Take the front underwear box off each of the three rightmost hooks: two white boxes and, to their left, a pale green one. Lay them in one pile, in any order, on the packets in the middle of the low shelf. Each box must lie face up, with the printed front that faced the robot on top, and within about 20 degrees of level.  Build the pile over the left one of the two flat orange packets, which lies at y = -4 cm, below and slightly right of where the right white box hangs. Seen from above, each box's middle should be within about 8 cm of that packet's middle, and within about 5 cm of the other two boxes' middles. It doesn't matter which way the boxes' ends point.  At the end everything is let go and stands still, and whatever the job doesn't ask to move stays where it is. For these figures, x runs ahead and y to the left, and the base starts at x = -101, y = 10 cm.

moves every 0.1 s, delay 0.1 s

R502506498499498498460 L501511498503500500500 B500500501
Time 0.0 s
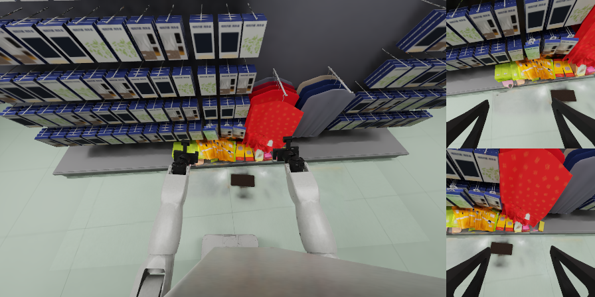C557 R586677365510559580599485499089e576649213 L445683364496562578599512496089e449649212 E500558

R504511497498496496460 L503524494506501500500
R506516496497495495471 L504537489507501499500
R511521494496495494491 L504547483507501499500
R510521494496494494500 L505548483507500499500
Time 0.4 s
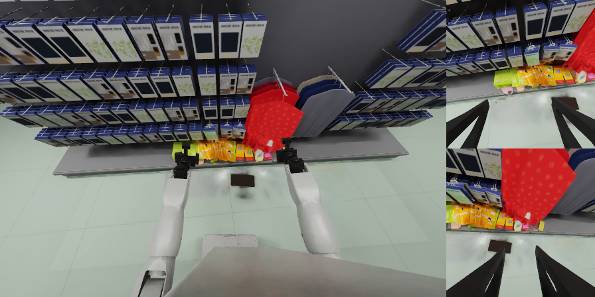C557 R587682364508561579598481505045e580649213 L446691364497552586599511496089e450649210 E500558

R507513496497496496500 L504532488504500499500
R507513496497496495500 L505529490504501499500
R508517496497495494500 L505530491508501500500
R506520495496493494500 L505541488508501500500
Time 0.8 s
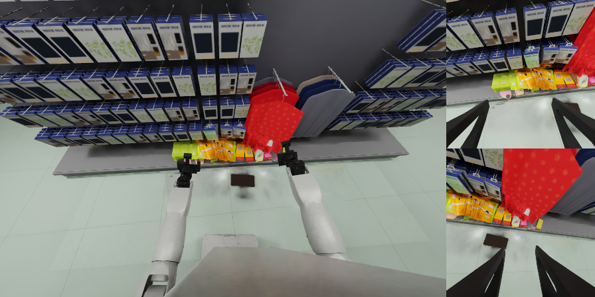C557 R588688362506564576596476513045e586648212 L446702361497542591599510498089e451649207 E500558

R509513496497496495500 L506531490503501500500
R510511498498496495500 L506529491503501499500
R507515497497495495500 L505530492508501499500
R506520495496494494500 L505539490508501499500
